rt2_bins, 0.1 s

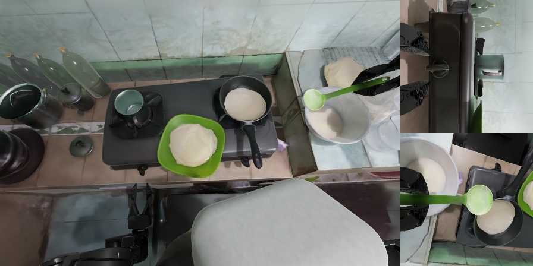R 448 -394 450, 16 30 -94, 94 23 24, 15. L 207 315 92, 100 5 0, 5 -100 0, 42. Camera 158 67 911, 33 -1 -95, -2 -100 0

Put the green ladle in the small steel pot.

0 129 150 132 131 114 141 255 128 128 128 128 128 128 140
